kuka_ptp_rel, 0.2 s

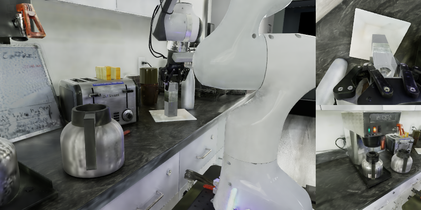R joints -64 4 20 -132 4 149 -16, 424 -394 145, 20 -12 -97, 53 85 0, 46. Camera -99 511 313, 54 -81 -23, -83 -55 0

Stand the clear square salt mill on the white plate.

PTP_REL {A1 0.12, A2 0.08, A3 -0.07, A4 -0.08, A5 -0.03, A6 0.14, A7 0.07}
GRIP(6.5)
